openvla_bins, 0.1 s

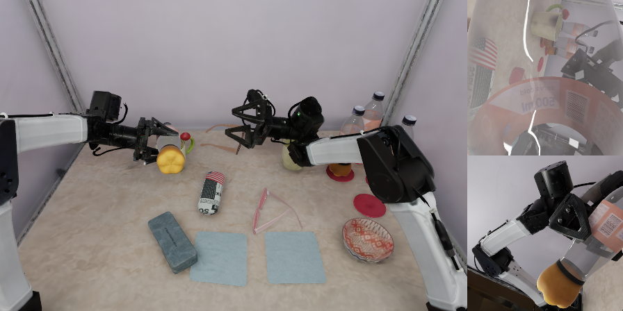R 0 -84 730, -98 -8 -18, -20 43 88, 94. L -168 -29 758, 94 15 30, 28 -86 -42, 61. Camera 654, 0 -76 -65

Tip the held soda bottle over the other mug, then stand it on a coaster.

128 128 128 128 128 128 255 140 122 120 148 135 133 89
